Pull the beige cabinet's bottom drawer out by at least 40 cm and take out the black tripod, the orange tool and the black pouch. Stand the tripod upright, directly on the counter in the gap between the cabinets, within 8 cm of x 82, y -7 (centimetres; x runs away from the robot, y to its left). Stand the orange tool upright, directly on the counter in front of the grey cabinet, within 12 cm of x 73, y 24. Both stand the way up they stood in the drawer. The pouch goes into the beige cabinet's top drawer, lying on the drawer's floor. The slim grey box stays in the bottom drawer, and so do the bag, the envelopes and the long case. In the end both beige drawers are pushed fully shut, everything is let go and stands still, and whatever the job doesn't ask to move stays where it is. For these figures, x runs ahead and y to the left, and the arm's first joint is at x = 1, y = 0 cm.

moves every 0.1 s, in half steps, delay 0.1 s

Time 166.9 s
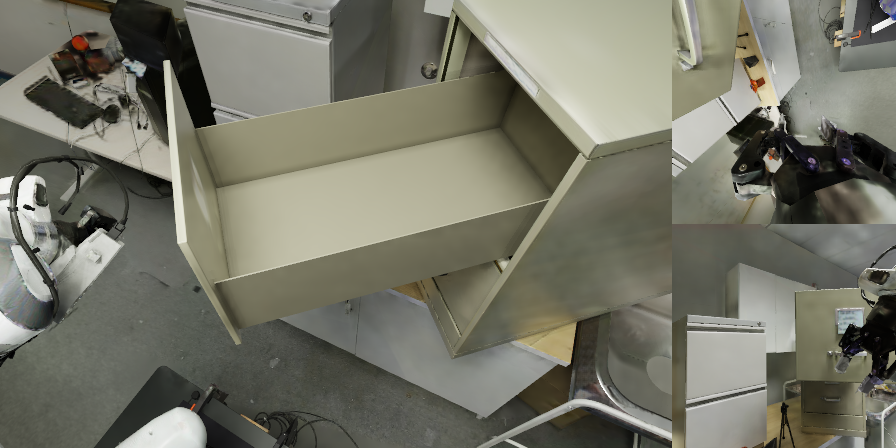C554 R400655349497586550437538432061e456650224

R450544565475484523500
R454544569475488521500
R456546573473490518500
R458546574473490518500
R459550582473492518500
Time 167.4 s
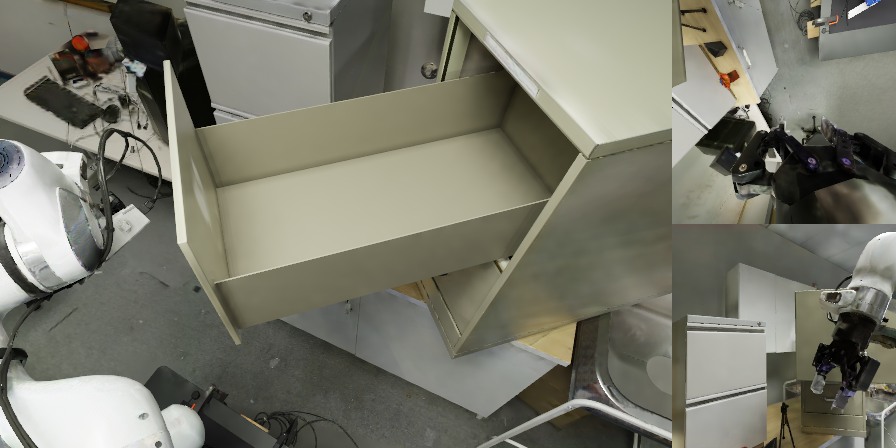C554 R392664360480592534436514424061e456642237

R457552586471494518500
R457552584473494516500
R457552586471494516500
R457554588471494516500
R459552586473494516500
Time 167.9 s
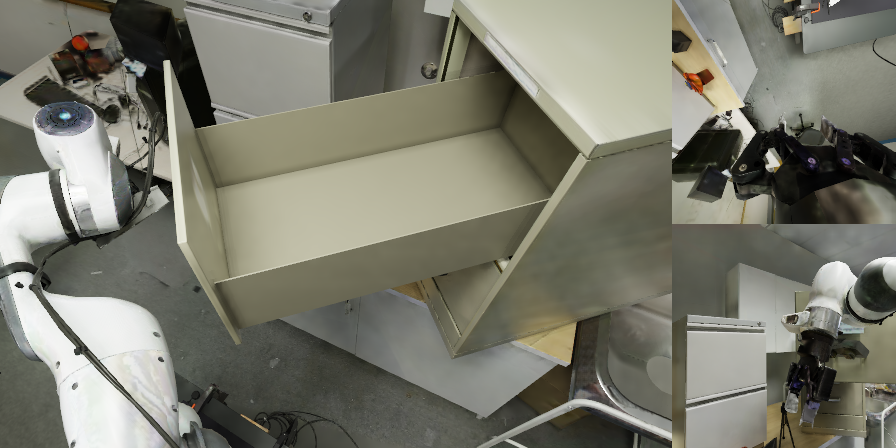C554 R386673372468593516435491424061e450634253

R461554588473494514500e417462611
R461556586471496514500e399466614
R465554582473496512500
R467556580471494512500
R467556580469494510500
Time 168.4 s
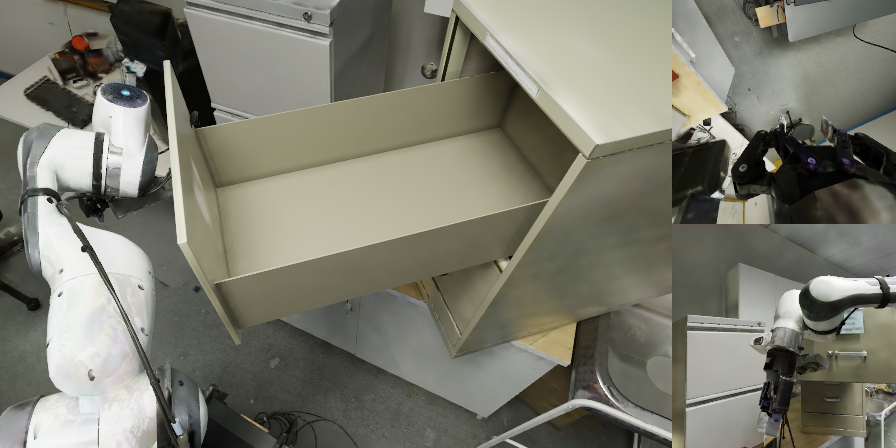C554 R380682387455589500437468429061e436629271

R469554576471492508500
R471556582472492506500
R469560586474492504500
R473564587474492502500
R481572589474494502500
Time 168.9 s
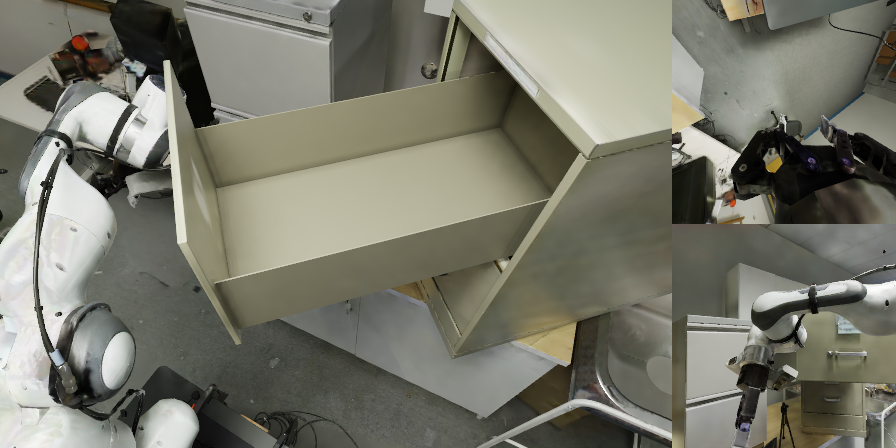C554 R372689399442580484444446437061e410631293

R485572587472494504500
R489566581472494506500
R501560578472498506500
R511556577472502504500
R518552575472506502500
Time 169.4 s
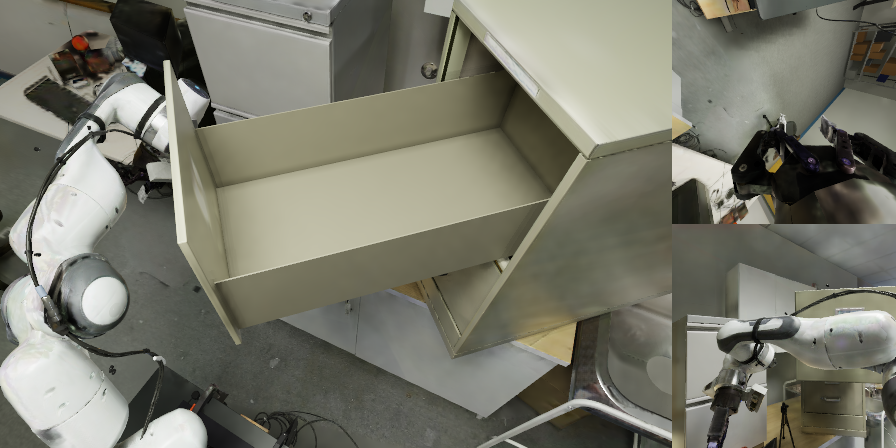C554 R369703415435571471448432448061e398648319

R513532553478504499500
R529528544483506491500
R542526537487510485500
R554524539489514483500
R541512526491510487500
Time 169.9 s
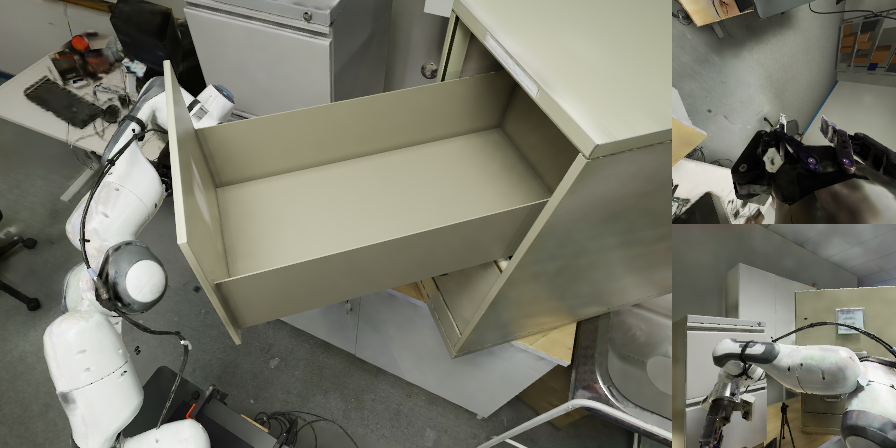C554 R376712426433567468446426460061e405663334

R551510519495512486500
R561510512497514480500
R576512511499518476500
R562508508501514478500
R566510508503516476500
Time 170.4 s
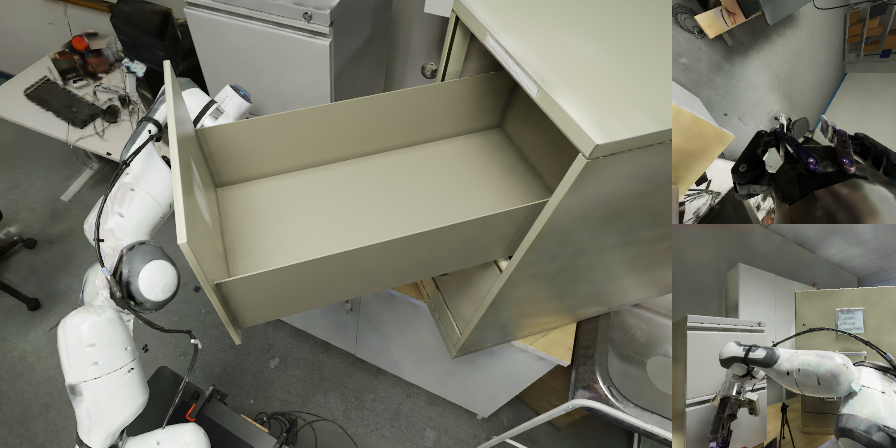C554 R388716430435571472437430467061e409666337

R572512506506518474500
R586514503506522470500e488452467
R564506498505518478500e488452467
R562500494505518478500
R565498492507518478500
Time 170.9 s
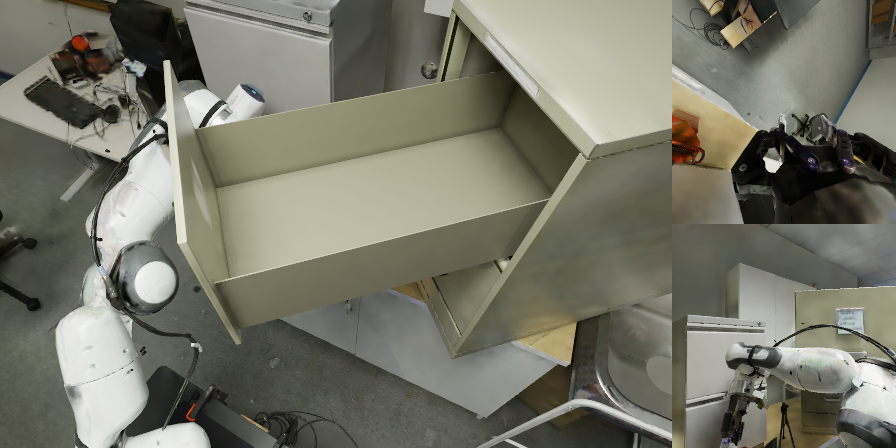C554 R403720433443580480425440472061e410663335

R577504493507520476500
R557500489505516480500
R561502490505516480500
R569504492507518476500
R583508493508520474500
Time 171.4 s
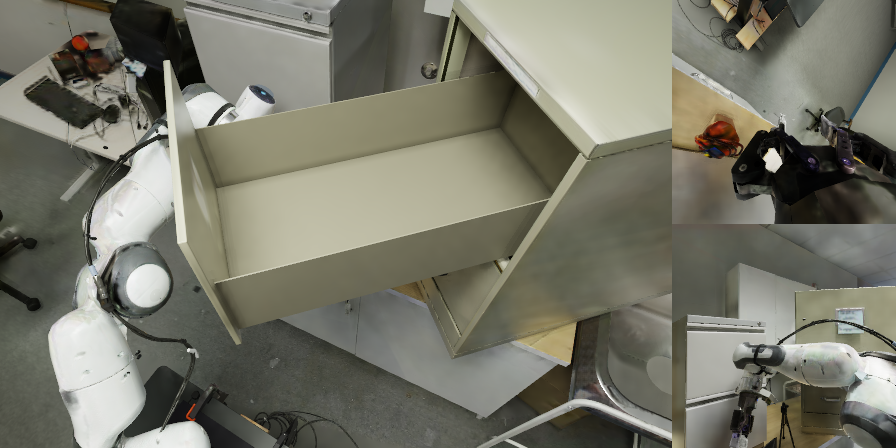C554 R416723434451586488416449479061e410660333

R561502490507516478500
R563500488507516480500
R571502490507516478500e488462467
R583504491508518474500e490462467
R563500488505516480500
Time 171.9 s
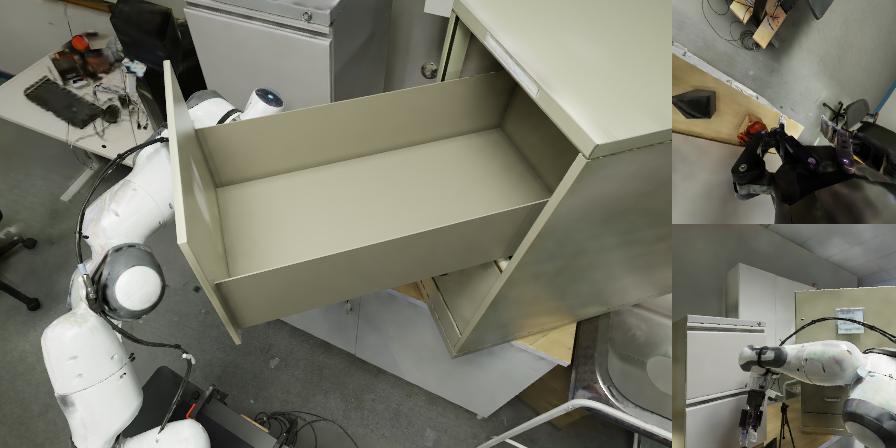C554 R431726435462592497409462486061e408658331

R561498488505516480500
R569500490505518478500
R583502491508520474500
R561498490505516480500
R565500490505518478500
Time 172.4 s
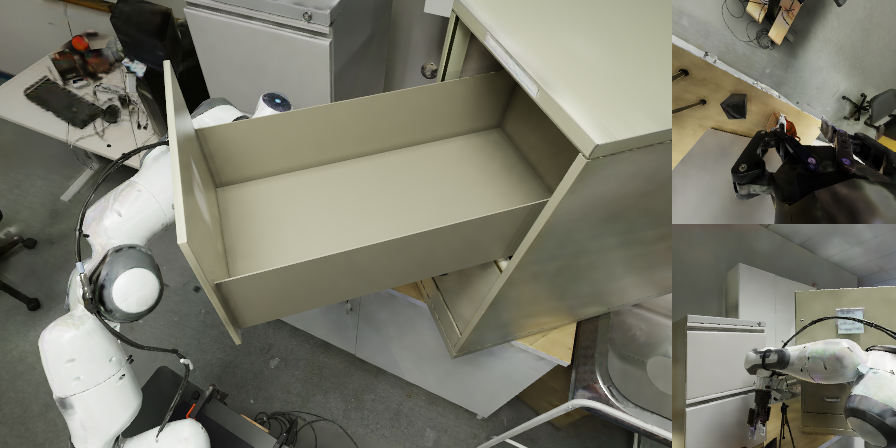C554 R446729436473596504404473494061e409656330

R571502492505518476500
R585506493508520472500
R563504492505516478500
R565506492503516478500e489486487
R562506494503516478500e491488489
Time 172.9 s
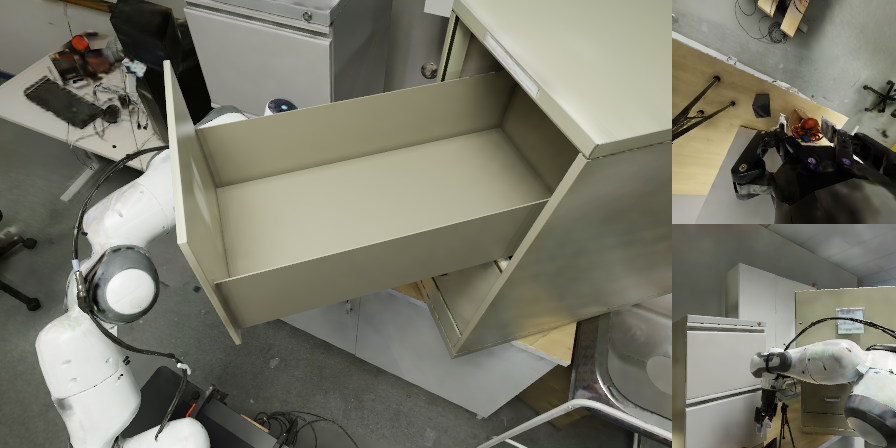C554 R459731437483598510401483503061e408656330

R564504496503516478500
R556502495503514480500
R542500495503510484500
R538498494501508484500
R534496494501508486500
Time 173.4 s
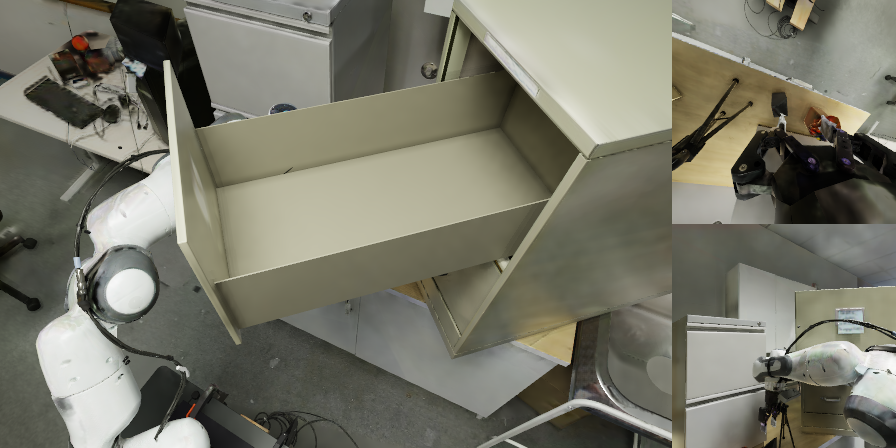C554 R469733437493599513401491511061e408656330

R532496494501508486500
R532494494501506486500
R530494494501506486500
R530494494501506488500
R528494494501506488500
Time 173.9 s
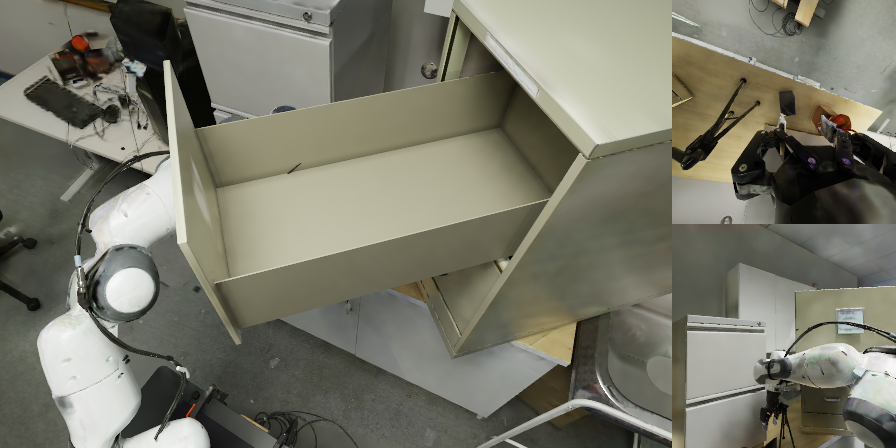C554 R473734438497599514401495514061e408657330

R526494494501506488500
R520492493501504490500
R514490493501502490500
R510490493500502492500
R508488492500502492500
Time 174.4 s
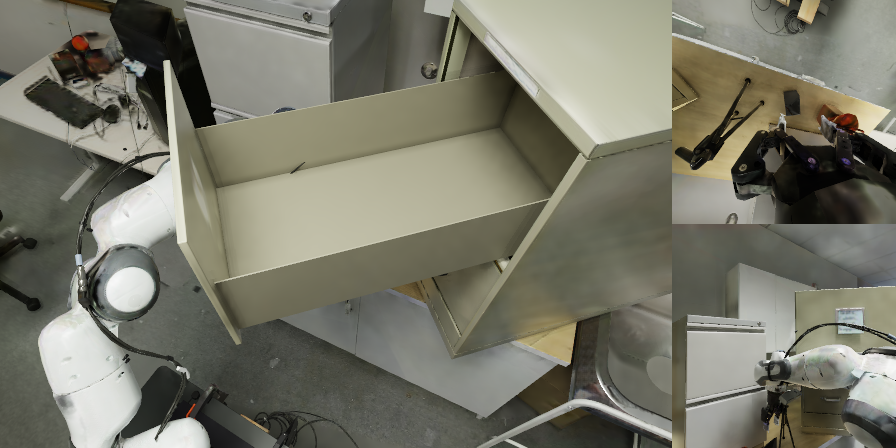C554 R476734438499599515401497516061e408658331

R509488490500502492500
R504490492500502494500
R498492494
R494494494
R494496496
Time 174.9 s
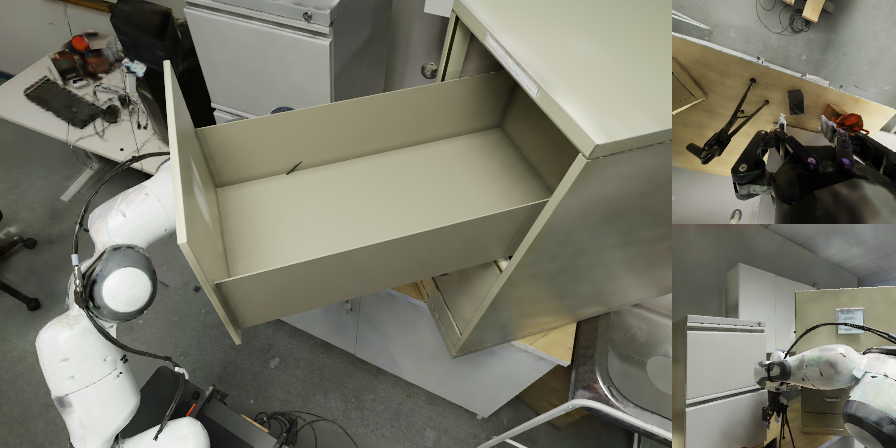C554 R478734437503599514401501516061e407657330

R494496496
R496496498
R498496498
hold
hold
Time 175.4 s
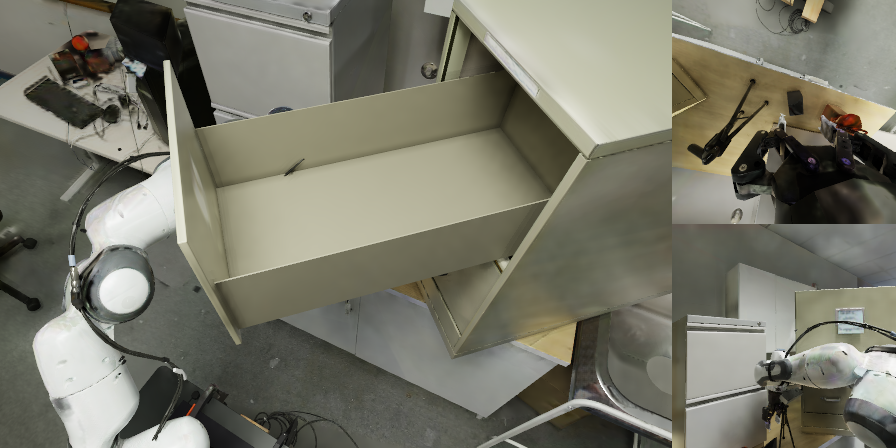C554 R477733436503599515401500517061e406656330

hold
R498502502
R498502502
R498502502
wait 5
Re485522515
Re468544526
Re454568539
R502506500e447586547
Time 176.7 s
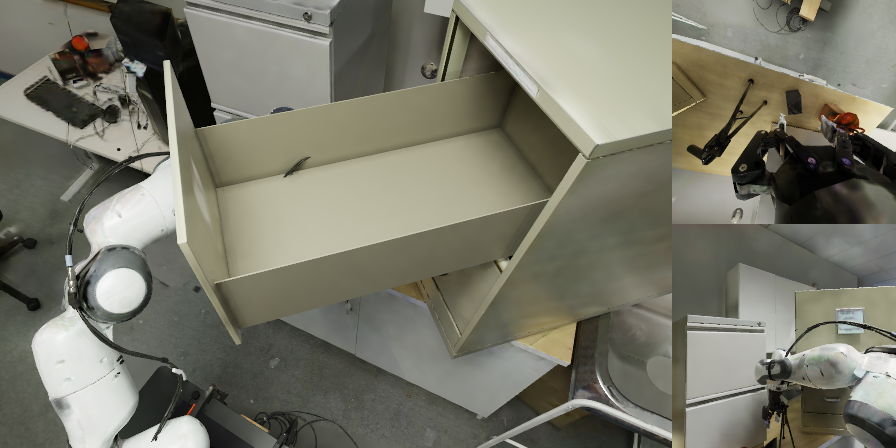C554 R477732436501599516402498518061e404658331

R502508504496496494500e449600551
R502508508496496494500e457606552
R503506510496496494500
R506502506
R504496502
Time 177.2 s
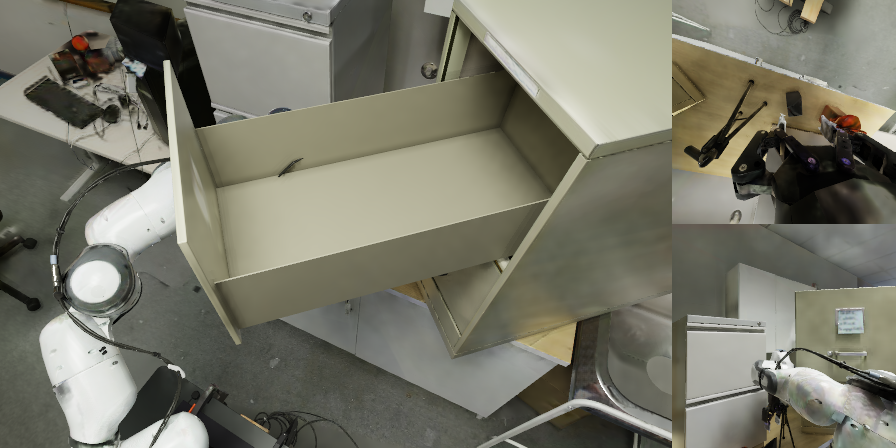C554 R477734437504599514401501517061e396672337

R500484500
R498478498506500508500
R496478500506500508500
R494488500504500508500
R492496502502500506500
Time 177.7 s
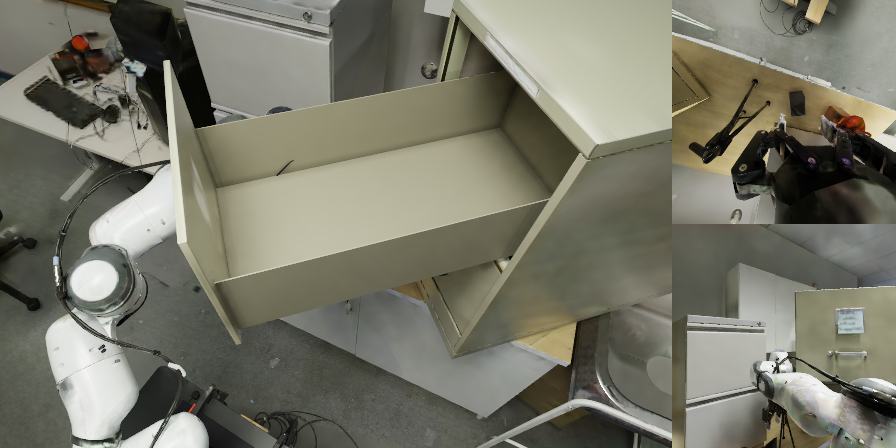C554 R478733436505599514401503516061e396676339

R490500503
R490504503
R492506504
R498504502
hold
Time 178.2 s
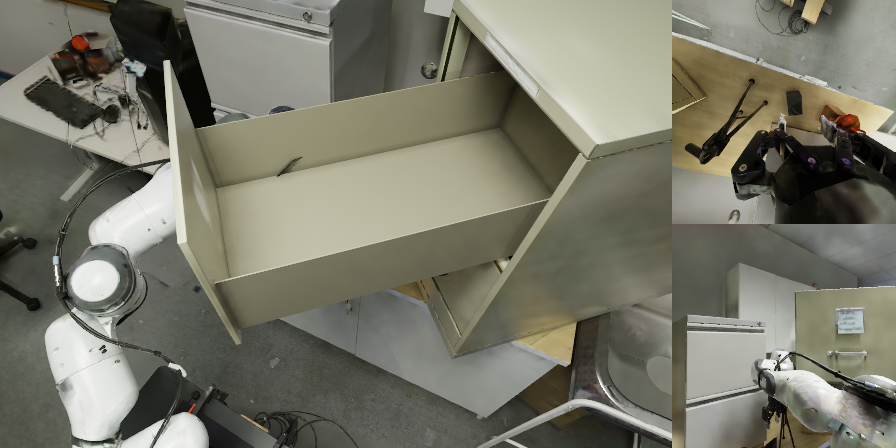C554 R477733437502599514401500516061e396674339

hold
R506500498
R504500498
R504500498
hold
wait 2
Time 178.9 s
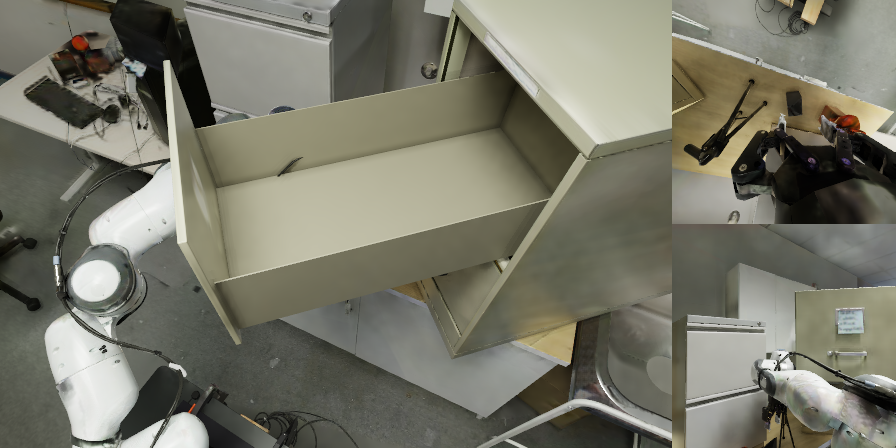C554 R477733436502599514401500516061e397674339

hold
hold
R501518520504500498500
R502536538508500498500
R501558542508500498500
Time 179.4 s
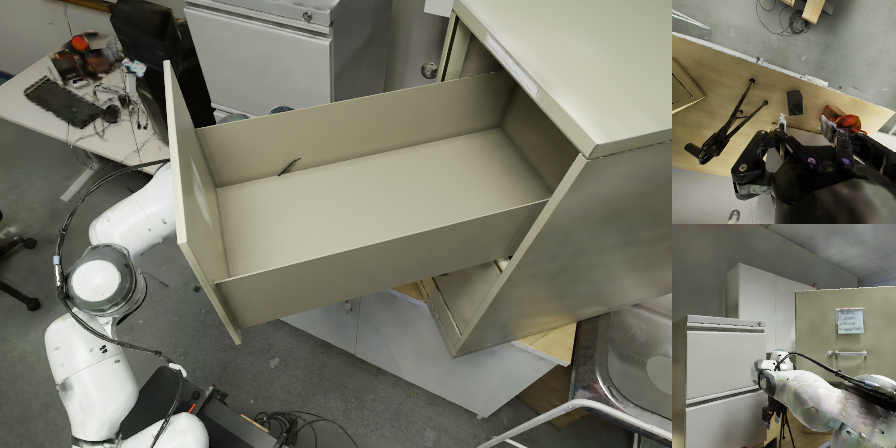C554 R477734437503599515401501515061e397674339

R504574538506500500500
R508584531
R515590525
R517592523
R517594521
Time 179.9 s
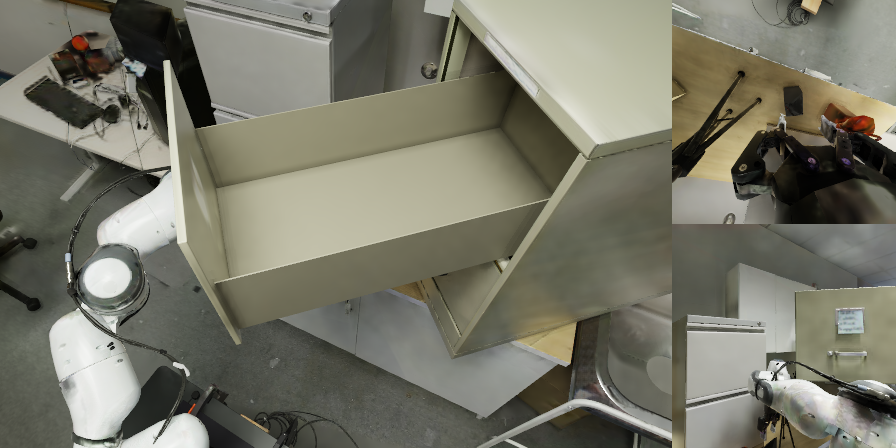C554 R476746443501598517401499515061e397678340

R517582519
R517570515
R517558513
R517552511
R517538509
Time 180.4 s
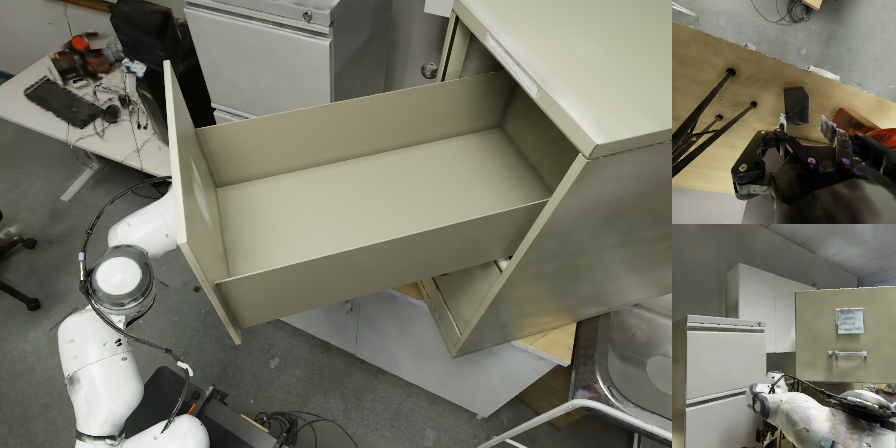C554 R476758445502599517401499515061e398684343

R516528507
R516518505502500496460
R516514505502500498460
R514514505502500498460
R514514503500500498460
